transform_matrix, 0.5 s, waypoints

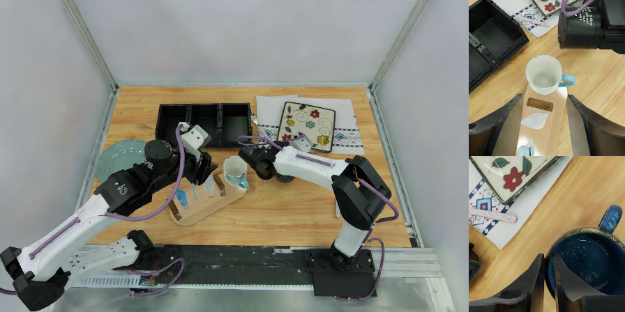R 314 -136 108, 65 -50 -57, -73 -63 -27, 7. L 209 92 287, 65 -66 -37, -71 -70 0, 44. Camera -167 10 952, 50 2 -86, 1 -100 -1
right matrix: 0.231 -0.726 0.648 0.314 -0.591 -0.634 -0.499 -0.136 0.773 -0.268 -0.575 0.108; gripper: 0.007
left matrix: 0.257 -0.713 0.653 0.209 -0.262 -0.701 -0.663 0.092 0.930 0.000 -0.367 0.287; gripper: 0.044

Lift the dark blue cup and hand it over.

right matrix: 0.435 -0.392 0.811 0.298 -0.452 -0.874 -0.180 -0.121 0.778 -0.289 -0.557 0.140; gripper: 0.000
left matrix: 0.257 -0.713 0.653 0.209 -0.261 -0.701 -0.663 0.092 0.930 0.000 -0.367 0.287; gripper: 0.045
